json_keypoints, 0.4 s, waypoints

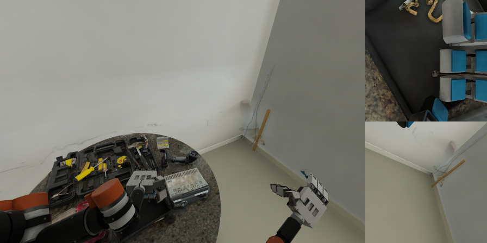R 561 -507 45, 70 11 -71, -12 99 3, 142, tips -101 -34 150, -164 -200 127, -134 -219 125, -105 -237 123. L 492 124 53, -33 -2 -94, 78 56 -29, 0, tips -97 78 126, -80 84 110, -54 98 106, -23 100 73. Base. Camera 122 -1 719, 83 0 -55, 0 -100 0
{"right": {"points": [477.6, -520.4, 130.2, 571.1, -587.3, 42.4, 551.4, -427.1, 47.9], "thumb": [-101.4, -33.6, 149.5], "index": [-163.9, -200.5, 126.9], "middle": [-134.5, -218.6, 125.1], "ring": [-105.2, -236.6, 122.6]}, "left": {"points": [532.2, 126.3, 165.7, 499.8, 129.5, 49.7, 484.3, 118.3, 55.5], "thumb": [-97.3, 78.1, 126.1], "index": [-79.8, 83.8, 109.5], "middle": [-54.0, 97.9, 106.3], "ring": [-23.1, 99.9, 72.6]}, "base": [0.0, 0.0, 0.000]}

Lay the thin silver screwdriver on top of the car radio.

{"right": {"points": [477.6, -520.3, 130.1, 571.0, -587.3, 42.3, 551.4, -427.1, 47.8], "thumb": [-101.5, -33.8, 149.5], "index": [-163.8, -200.3, 127.0], "middle": [-134.8, -219.0, 124.8], "ring": [-105.1, -236.5, 122.7]}, "left": {"points": [545.4, 83.8, 197.4, 517.2, 92.2, 80.7, 500.0, 83.5, 85.9], "thumb": [-97.6, 78.4, 125.8], "index": [-80.0, 84.2, 110.2], "middle": [-54.3, 98.5, 106.9], "ring": [-23.1, 99.9, 72.5]}, "base": [-0.1, 0.0, 0.000]}
